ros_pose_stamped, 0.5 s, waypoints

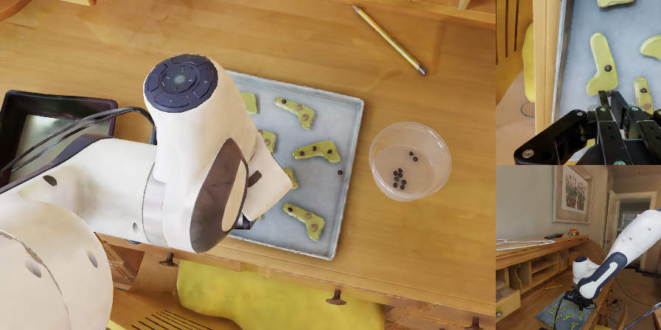R 585 -5 36, 0 -21 -98, 100 -1 0, 6. Camera 323 -14 843, 36 3 -93, 8 -100 0
pose: {position: {x: 0.5846, y: -0.0053, z: 0.0363}, orientation: {x: 0.707, y: 0.699, z: -0.075, w: 0.076}}
gripper: {position: 0.0062}

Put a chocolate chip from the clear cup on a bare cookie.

pose: {position: {x: 0.5818, y: -0.0040, z: 0.0331}, orientation: {x: 0.706, y: 0.701, z: -0.070, w: 0.069}}
gripper: {position: 0.0000}
